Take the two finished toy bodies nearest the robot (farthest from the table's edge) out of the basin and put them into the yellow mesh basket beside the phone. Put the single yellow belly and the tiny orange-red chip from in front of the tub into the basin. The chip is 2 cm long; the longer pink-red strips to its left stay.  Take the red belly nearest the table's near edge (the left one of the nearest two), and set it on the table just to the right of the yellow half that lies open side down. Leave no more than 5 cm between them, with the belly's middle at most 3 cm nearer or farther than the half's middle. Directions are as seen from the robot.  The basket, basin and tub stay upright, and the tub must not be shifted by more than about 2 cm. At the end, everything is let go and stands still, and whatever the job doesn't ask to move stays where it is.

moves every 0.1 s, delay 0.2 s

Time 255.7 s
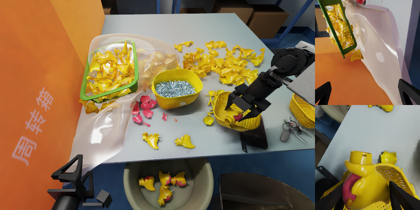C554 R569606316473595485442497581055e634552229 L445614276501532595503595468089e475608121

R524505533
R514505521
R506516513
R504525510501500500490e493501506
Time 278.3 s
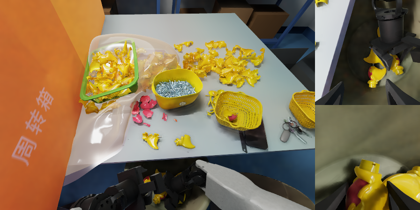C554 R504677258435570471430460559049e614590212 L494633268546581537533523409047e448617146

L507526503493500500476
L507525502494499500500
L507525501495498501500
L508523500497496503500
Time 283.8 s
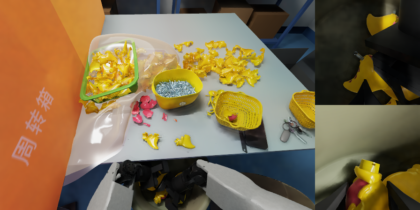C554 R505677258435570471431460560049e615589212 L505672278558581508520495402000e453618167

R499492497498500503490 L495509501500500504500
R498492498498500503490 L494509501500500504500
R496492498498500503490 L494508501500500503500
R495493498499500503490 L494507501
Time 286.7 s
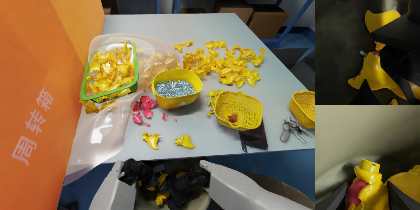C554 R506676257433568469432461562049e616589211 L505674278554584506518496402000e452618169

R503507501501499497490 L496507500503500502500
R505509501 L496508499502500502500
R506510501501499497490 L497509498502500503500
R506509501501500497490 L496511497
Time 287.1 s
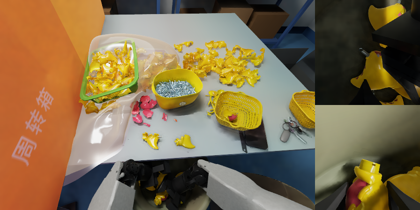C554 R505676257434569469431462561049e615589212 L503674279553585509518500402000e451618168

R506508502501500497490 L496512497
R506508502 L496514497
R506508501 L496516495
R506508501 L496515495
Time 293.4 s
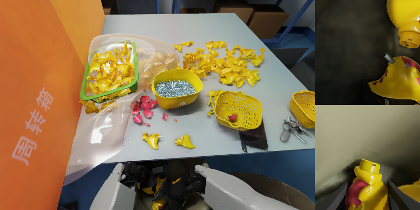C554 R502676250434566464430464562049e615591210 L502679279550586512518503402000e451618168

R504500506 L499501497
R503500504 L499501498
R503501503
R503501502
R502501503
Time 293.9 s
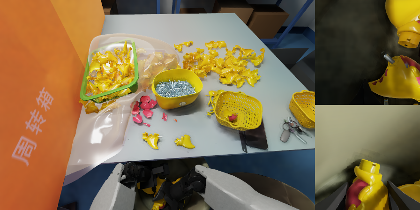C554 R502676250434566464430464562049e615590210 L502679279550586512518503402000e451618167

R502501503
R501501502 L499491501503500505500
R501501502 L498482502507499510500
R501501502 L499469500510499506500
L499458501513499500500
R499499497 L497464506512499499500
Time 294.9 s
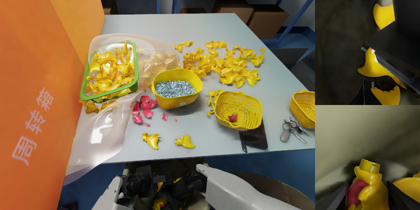C554 R503677251435567465431465563049e615590210 L500666273544587524518517403000e447618156

R499500498 L493458500514498498540
L494459501513498498540
R498500503501505498490 L494460499512498497537
R498500508502510495490 L494457499513499497524
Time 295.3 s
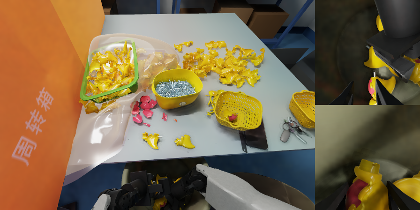C554 R503677251434567465431465563049e615590210 L498653270546582536520530407035e443617146

R498499508502510495490 L494459500513499498511
R499499508502511496490 L496461499513499498500
R499500510502512496490 L496462500512498498500
R500500508502511496490 L495465500511498498500
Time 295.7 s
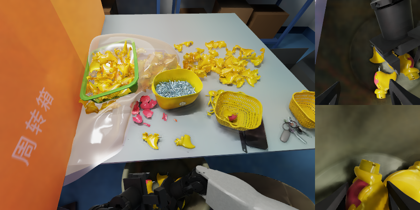C554 R503677254435572475436467569049e616590209 L495642266547576546522540411064e441615138

R500500510503511495490 L498476504508499498500
R499499513504513494490 L499485507505499499500
R500499514505512495490 L500488509504499499500
R500499511504509496490 L500487510504499499500
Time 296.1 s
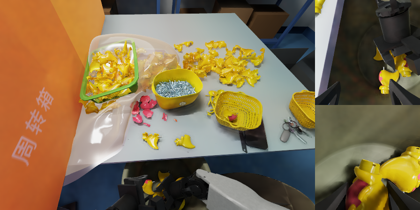C554 R503677258437577488446468578049e618591207 L494635264548571552523547415064e440614132

R502500509503507496490 L500487510504499499500
R501500507502505498490 L500487510504499499500
R500499507503504498490 L500491507
R502499508503505497490 L500493505
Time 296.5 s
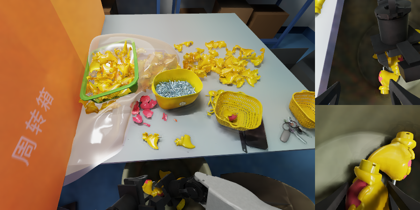C554 R503677262441581499453467582049e618591206 L494634264548571552523547415064e440614132

R501499508503506497490 L500496503
R500499507502506498490 L500498501
R500499504501503499514
R499499501501501500510
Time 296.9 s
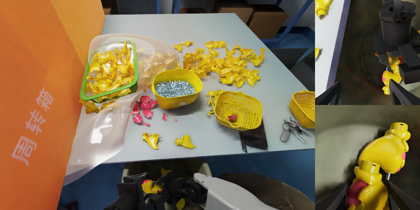C554 R504677265445583506458465584049e618591206 L494633265548569554524549416064e440614133

R499499501501500500507
hold
hold
hold
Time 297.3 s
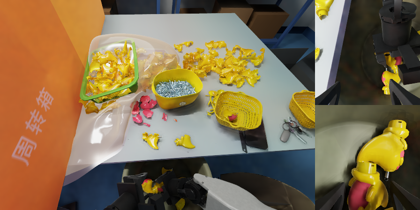C554 R504677266445583508458465584058e618591205 L494632265548569554524549416064e440614133

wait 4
R500501501496502495510 L491493500505498504525
R500503503493503489510 L481486500511495509525
R498503503491502487507 L474482498514494512515
R498503504491502486500 L474487492513494512500
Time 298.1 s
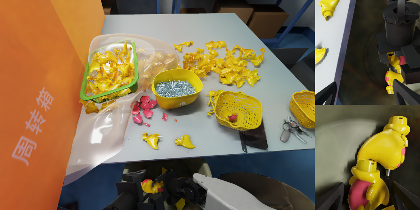C554 R504678266450586507459469586064e616592206 L492629267545567559524555420081e439613132

R499504505491503486500 L477488493512495511500
R499503506491502487500 L480489494510495509500
R498501505496501493493 L489495496505497505500
R498500505500501498493 L496501497
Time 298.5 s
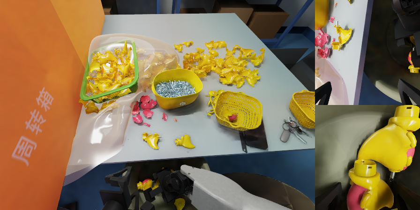C554 R504680266468595496458489590067e610592213 L481622267529560575521573434088e434610124

R501500503500500500486 L500503497
R502500501500500500486 L500503498
R501500501500500500486 L500503498
R501500500500500500486 L500502499
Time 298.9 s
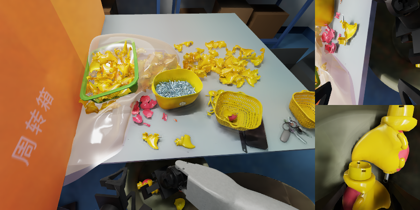C554 R504679268472596494458493590052e606592216 L480620266526558578520575437088e433609122

R501500500500500500493 L500502499
R501500500500500500493 L500502499
R502500500500500499493
hold
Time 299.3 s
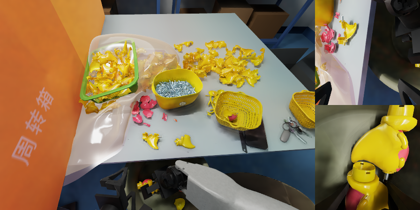C554 R504679268472596494458493590048e606592216 L480621266525558577520575437088e433609122

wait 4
R499496498
R497492497
R498486497
R497481500
R498484502
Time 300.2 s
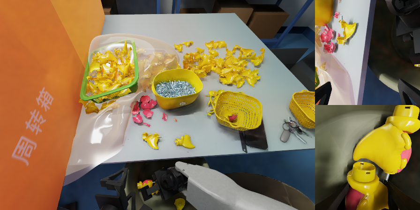C554 R504679266473596494458494591048e607591216 L479621266525558577520575437088e433609122

R500487503
R499487503
R499487503
R498487504
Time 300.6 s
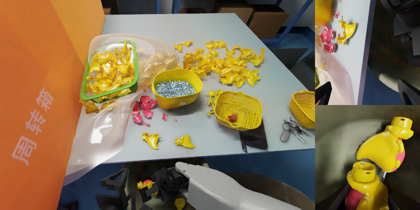C554 R504674265473596494458494590048e609590217 L479621266525558577520575437088e433609122

R499488504
R499489503
R499489504
R499491503
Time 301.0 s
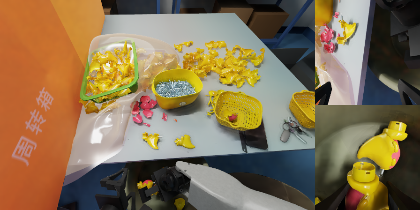C554 R503671265473596494458494590048e610589217 L479621266525558577520575437088e433609122

R499494503
R499496503
R499496503
R499496503
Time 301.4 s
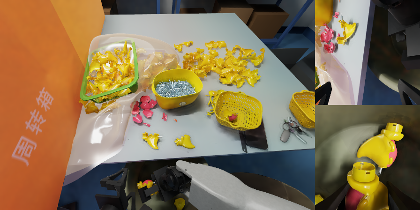C554 R503669265473596494458494590048e610589218 L479621266525558577520575437088e433609122

R499497503
hold
hold
hold
hold
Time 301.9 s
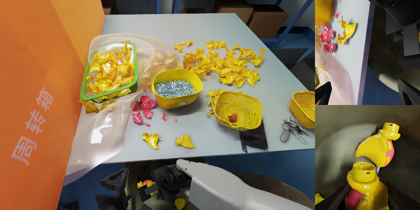C554 R503668266473596495458493590048e610588218 L479621266525558577520575437088e433609122

R502496496505499502490
R504492491509498504490
R508491487512498504490
R511494483512498503490
R510494481512498503490
R509493482512498504490
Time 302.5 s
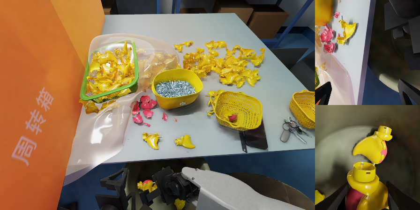C554 R504663265467594507457479588048e616587214 L479621266525558577520575437088e433609122

R507497488507499502490
R505502492
R501503498
hold
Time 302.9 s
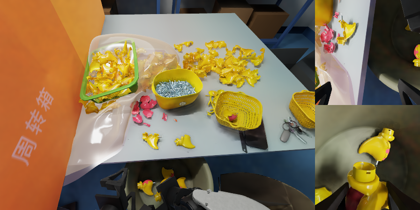C554 R506660260463591518456466583048e624586207 L479621266525558577520575437088e433609122

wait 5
L499499501e501500500
L496497504502500501500e504501499
L492494509505499501500e510502499
L487491514507498502500e517502498
L483489516508497502500e523503498
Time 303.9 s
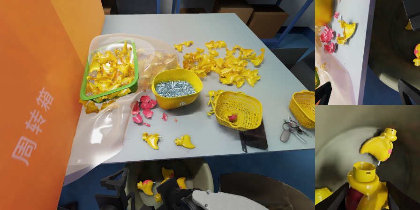C554 R506661260463591518456466583048e624586207 L479621266525557578518576438088e434609122

L481488517509496503500e528503498
L478488516509496504500e531503498
L476490515509496504500e534502498
L474491513509496504500e535502498
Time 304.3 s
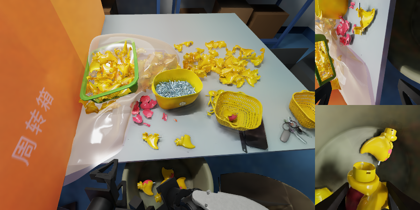C554 R506661260463591518456466583048e624586207 L471616273519549585516584449088e442610121

L474493510508496505500e536501498
L474495507507496505500e537500499
L475497505506496504500e537499500
L477501502504496504500e535498500
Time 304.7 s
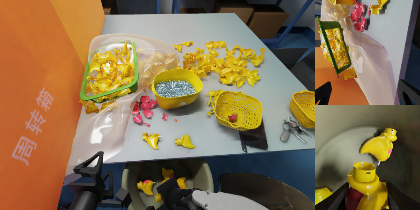C554 R506661260463591518456466583048e624586207 L460612278511538592511591460088e455611121

L479503499503497504500e532497500
L482504497503498504500e529496500
L484504496502498503500e526496500
L488505496501499502500e521497501
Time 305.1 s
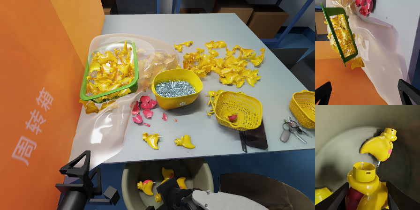C554 R506661260463591518456466583048e624586207 L450612278504533594506594467088e467610121

L492504497501499502500e516497501
L495503498e510498501
L499501499e505499501
hold
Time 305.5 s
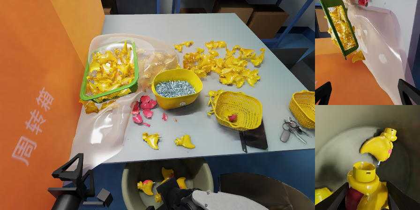C554 R506661260463591518456466583048e624586207 L446613277501531595503595469088e474609121

hold
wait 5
R500489499500499499490
R500478500500498498490
R500458501500496497490
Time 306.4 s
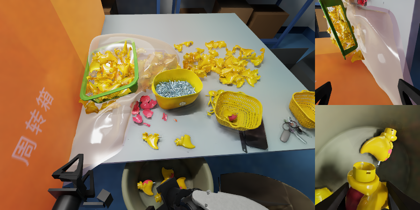C554 R506661259464591518456466583048e624585208 L446614277501532595503595468088e475608121

R501444506501495496490
R502435509502494495490
R501434510502494494490
R502434510502494494490
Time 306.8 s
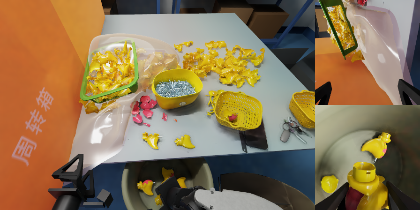C554 R506646258468594514449471581048e625580213 L446614277501532595503595468088e475608121

R503434512502495495490e500477524
R513439518501495495490e504476519
R521445524501495495490
R528464525501495495490
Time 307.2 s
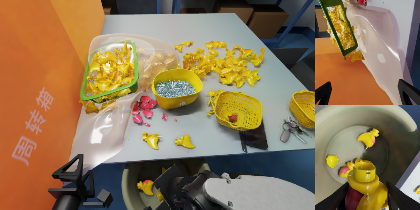C554 R508621261475596512441475577048e626570223 L446614277501532595503595468088e475608121

R530477529502496496490
R531487526500497496490
R523493516499498497490
R523496518500498497490
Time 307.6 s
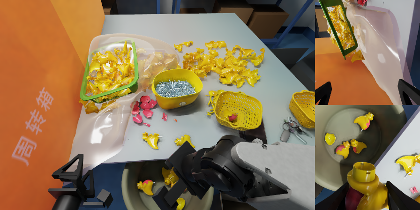C554 R517607271479597512434477572048e630562227 L446614277501532595503595468088e475608121

R526497522500497496490
R531497525500497496490
R525497521
R525498519500499497490
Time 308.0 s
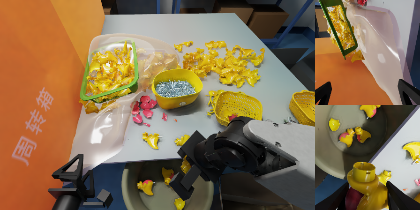C554 R526607278484598510430481569048e633558227 L446614277501532595503595468088e475608121

R527500520499497497490
R530499524499497496490
R526499519500499497490
R525498519500498497490
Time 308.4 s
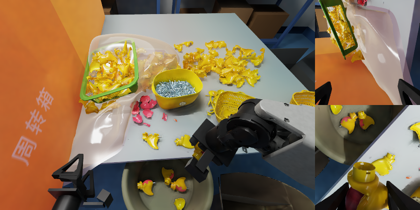C554 R535607286487599509427484566048e636554226 L446614277501532595503595468088e475608121

R527498520500496497490
R531498525500497496490
R525498519500499497490
R524498519500498497490
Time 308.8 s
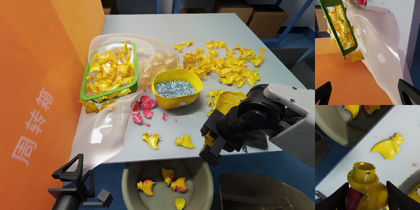C554 R543607293490599509424487564048e637552226 L446614277501532595503595468088e475608121

R527499521500497497490e504488502
R531498525500497496490e504487503
R526496520500499497490
R524495520500498498490
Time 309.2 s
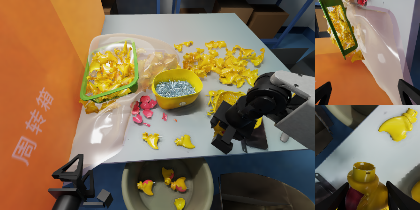C554 R555607302496600508421492560048e638549226 L446614277501532595503595468088e475608121

R526498521500497497490
R530498525500497496490
R523498519500498497490
R522498518500498497490
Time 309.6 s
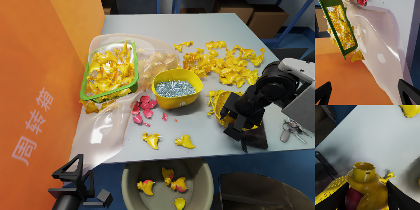C554 R565606310499600508419494558048e639546227 L446614277501532595503595468088e475608121

R524499520500497497490
R528499524500496496490
R522498519500498497490
R521500519500498498490
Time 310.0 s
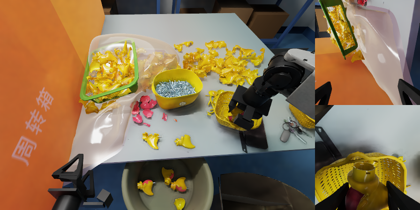C554 R574607318503600508416498555048e638545228 L446614277501532595503595468088e475608121

R523504521500496497490e496493508
R528506524500496496490e494493509
R521501518500498497490
R514508515501498498490
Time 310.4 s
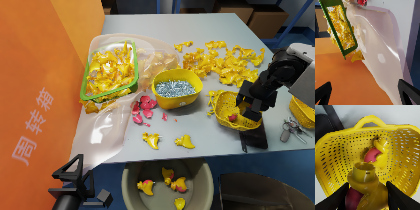C554 R584609326507599507414503551048e637543231 L446614277501532595503595468088e475608121

R511520513500496497490
R507521509499497498490
R503521503499498498490
R500520499
